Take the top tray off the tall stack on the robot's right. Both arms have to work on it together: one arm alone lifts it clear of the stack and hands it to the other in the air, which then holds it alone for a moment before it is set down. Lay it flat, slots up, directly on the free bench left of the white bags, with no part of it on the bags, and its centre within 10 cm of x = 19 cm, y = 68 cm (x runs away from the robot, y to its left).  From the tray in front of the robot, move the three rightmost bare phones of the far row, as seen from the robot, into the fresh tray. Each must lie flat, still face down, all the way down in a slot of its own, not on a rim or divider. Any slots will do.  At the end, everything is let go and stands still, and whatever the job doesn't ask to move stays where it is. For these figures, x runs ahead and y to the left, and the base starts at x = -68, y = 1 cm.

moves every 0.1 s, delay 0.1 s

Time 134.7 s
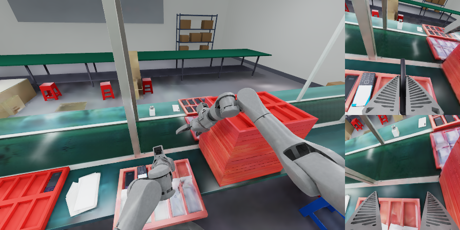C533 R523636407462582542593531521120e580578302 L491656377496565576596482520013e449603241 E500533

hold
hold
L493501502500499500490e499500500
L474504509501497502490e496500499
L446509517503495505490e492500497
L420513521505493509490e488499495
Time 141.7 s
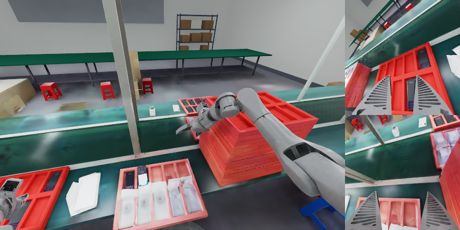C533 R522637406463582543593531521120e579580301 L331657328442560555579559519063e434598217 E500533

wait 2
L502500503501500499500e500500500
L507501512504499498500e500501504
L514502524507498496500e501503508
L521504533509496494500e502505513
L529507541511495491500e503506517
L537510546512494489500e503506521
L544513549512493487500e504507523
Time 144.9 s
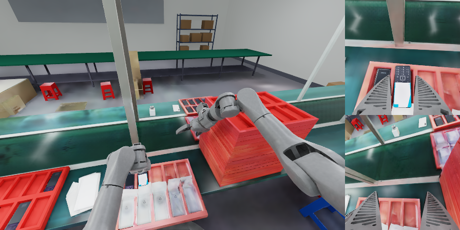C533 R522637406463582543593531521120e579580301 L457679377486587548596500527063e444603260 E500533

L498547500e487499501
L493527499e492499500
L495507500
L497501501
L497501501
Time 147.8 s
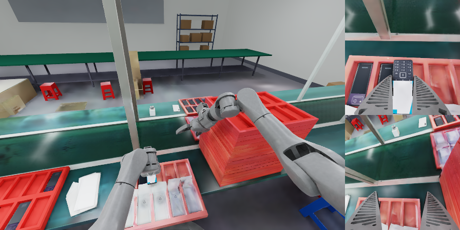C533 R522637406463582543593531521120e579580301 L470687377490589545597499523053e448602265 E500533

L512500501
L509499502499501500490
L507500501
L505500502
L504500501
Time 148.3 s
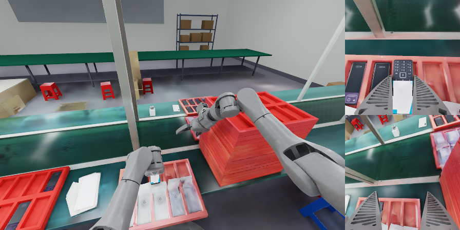C533 R522637406463582543593531521120e579580301 L475687377491590544598499521053e450601267 E500533

L505500501
L504499502500501501490
L504499502
L501499502
hold
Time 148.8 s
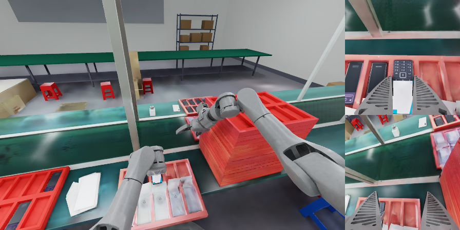C533 R522637406463582543593531521120e579580301 L478687378492590543598499520053e451601268 E500533

hold
hold
hold
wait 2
L500502500
L500504500
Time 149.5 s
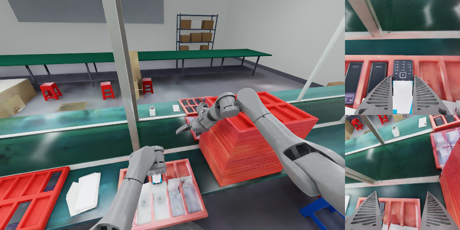C533 R522637406463582543593531521120e579580301 L478687378491590543598500520053e451601268 E500533

L500505501
L500505501
L500505501
L500505501
L500505501
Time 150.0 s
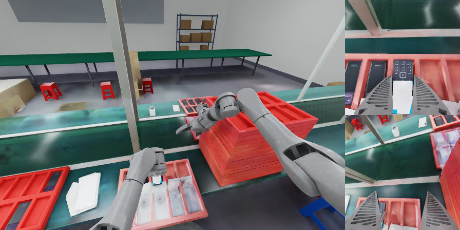C533 R522637406463582543593531521120e579580301 L478690377491590543598500520053e451601268 E500533

L500504502
L500504502
L500503501
L500503501
L500503501
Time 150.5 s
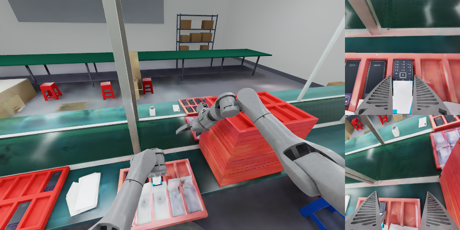C533 R522637406463582543593531521120e579580301 L477692378491590543598500520053e450600269 E500533

L500503501
L500500500
hold
hold
hold
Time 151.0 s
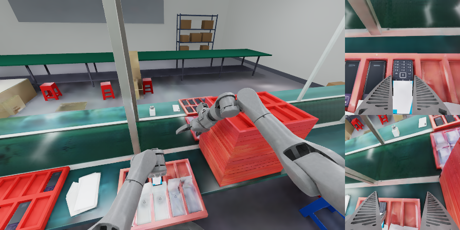C533 R522637406463582543593531521120e579580301 L477692378491590543598500520053e450600269 E500533

hold
L500500500500500500514
L500500500500500500507
L500500500500500500506
hold
hold
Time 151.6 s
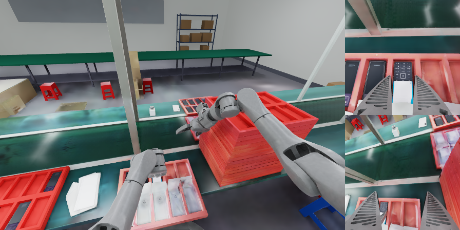C533 R522637406463582543593531521120e579580301 L477692378491590544598500520058e450601268 E500533

hold
L500499500
L500497500
L500487499
L500478499
L496469498500500500478
L491465497500500499478
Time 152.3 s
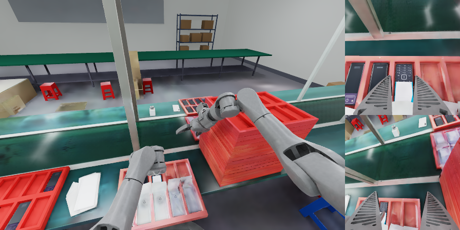C533 R522637406463582543593531521120e579580301 L476685378490589544598501520052e451601268 E500533

L494478498499500499491
L500493499
L503499499
hold
hold
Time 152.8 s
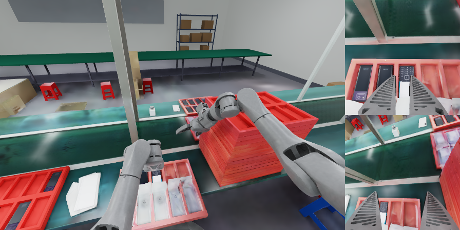C533 R522637406463582543593531521120e579580301 L474678377490590543598501520035e452601266 E500533

hold
hold
L486501498502500499494
L471501495505500497494
L466503493505499497500
L465503492504499498494
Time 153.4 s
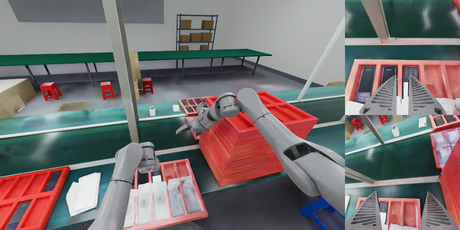C533 R522637406463582543593531521120e579580301 L468678376493588547598497520029e447602262 E500533

L465503493505500497494
L468503494504500498500
L466503492504499498493
L466502493505499496493
L467502493505500497500e465492478
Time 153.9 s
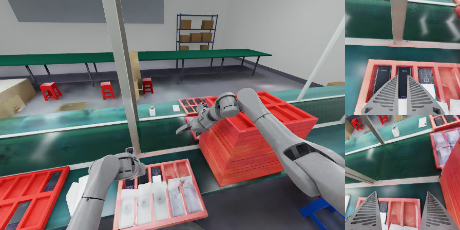C533 R522637406463582543593531521120e579580301 L453679373498585553597490520017e433602251 E500533

L468503493504500498495e464489479
L465502494504500498495
L466502494504500498500
L481502495
L486502496502500499493
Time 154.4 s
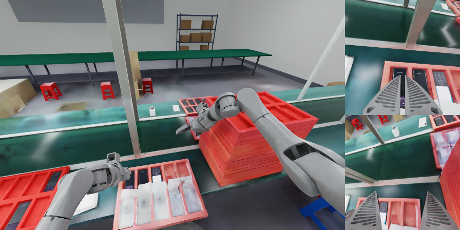C533 R522637406463582543593531521120e579580301 L437680370502581559597484520008e418598240 E500533

L487500498503500498493
L484500497
L488502497502500499500
L491501498
L491502498
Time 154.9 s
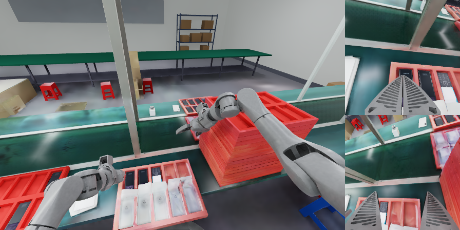C533 R522637406463582543593531521120e579580301 L432679369504578562596481519000e415595236 E500533

L492501499501499500500
L494501499
L494501499
L494500499501500499500
L494500500
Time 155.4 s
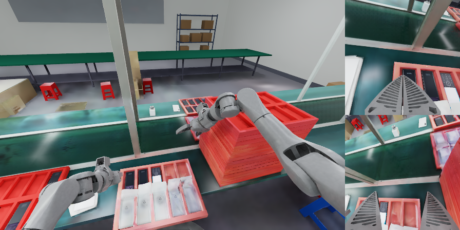C533 R522637406463582543593531521120e579580301 L429680368504578563596480519000e413595235 E500533

L496501499
hold
hold
hold
hold
hold
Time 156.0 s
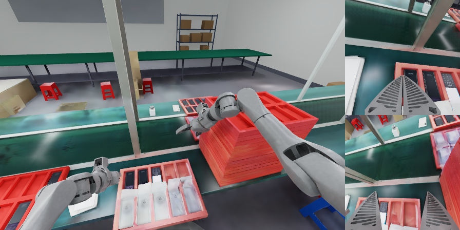C533 R522637406463582543593531521120e579580301 L428680368504577563596479519000e413594234 E500533

hold
L499512500e500500501
L498533497e500500502
L498539494e501501502
L498522496e500500501
L499506499
